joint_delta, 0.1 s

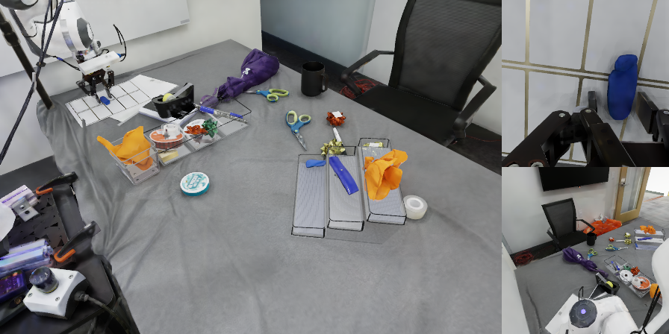R joints 28 56 27 -91 -36 139 -28, 412 536 14, 0 0 -100, -99 -16 0, 43. Camera 265 -723 632, 39 62 -68, 81 -58 -6

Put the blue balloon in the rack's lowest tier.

R498493500490500503501460
